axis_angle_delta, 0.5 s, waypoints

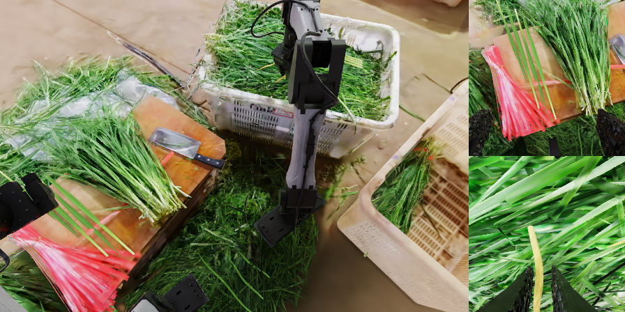R 348 -487 382, 0 -2 -100, -98 -17 1, 19. L 277 248 611, 48 -3 -88, -3 -100 1, 94. Camera -41 12 1066, 34 -24 -91, -60 -80 -1

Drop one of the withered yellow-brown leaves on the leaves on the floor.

right position: 0.3 -0.1 -0.8; rotation: -0.27 -0.42 -0.87 0.4; gripper: 1.3
